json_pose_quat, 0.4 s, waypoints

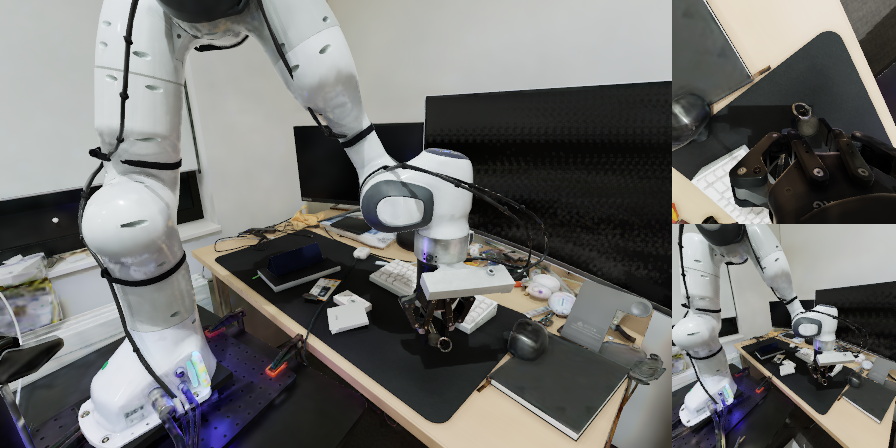R 301 -384 68, -1 0 -100, -67 75 0, 34. Camera -225 -551 489, 76 56 -33, 58 -81 -4
{"arm": {"position": [0.301, -0.384, 0.068], "rotation": [0.004, 0.357, -0.934, -0.001], "gripper": 0.034}}

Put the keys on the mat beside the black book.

{"arm": {"position": [0.333, -0.256, 0.120], "rotation": [-0.002, 0.283, -0.959, -0.002], "gripper": 0.020}}
